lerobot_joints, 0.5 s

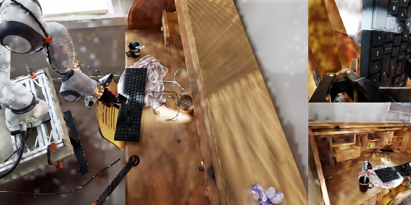R joints -10 32 -6 -158 12 229 97, 443 -189 31, 53 -35 -77, 65 -42 63, 76. Camera 391 -693 1015, 19 41 -89, 90 -44 -1
{"j1.pos": -9.9, "j2.pos": 31.9, "j3.pos": -5.6, "j4.pos": -158.5, "j5.pos": 12.5, "j6.pos": 229.3, "j7.pos": 97.5, "grip.pos": 86}

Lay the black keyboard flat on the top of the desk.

{"j1.pos": -11.1, "j2.pos": 34.9, "j3.pos": -5.6, "j4.pos": -156.3, "j5.pos": 9.8, "j6.pos": 230.5, "j7.pos": 97.6, "grip.pos": 87}
